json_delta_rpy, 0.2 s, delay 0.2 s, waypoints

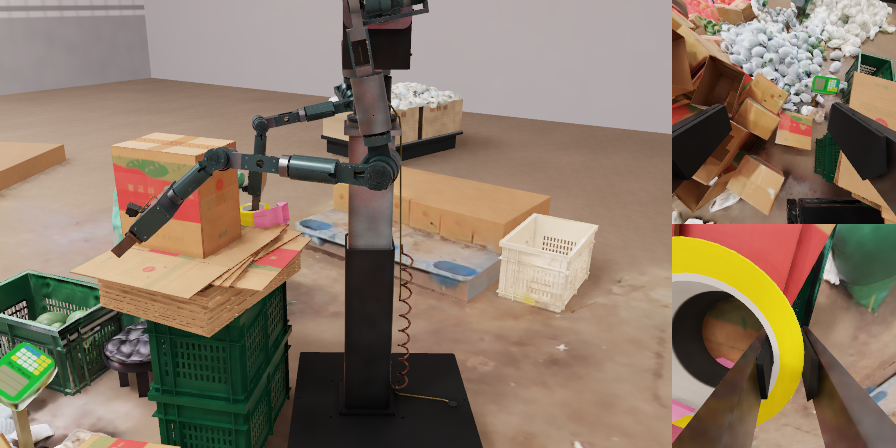R 425 -341 784, 11 -1 -99, 0 -100 1, 19. L 598 403 954, 75 -1 -67, 1 -100 3, 80. Base. Camera 115 1642 1452, 2 -94 -34, -100 -2 0

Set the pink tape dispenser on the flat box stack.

{"right": {"position": {"x": 0.0, "y": 2.0, "z": 2.0}, "rotation": {"roll": 0.1, "pitch": -0.1, "yaw": 0.0}, "grip": 0.58}, "left": {"position": {"x": 0.8, "y": -1.0, "z": 0.0}}, "base": {"forward": -0.1, "left": 0.0, "turn_left": 0.1}}
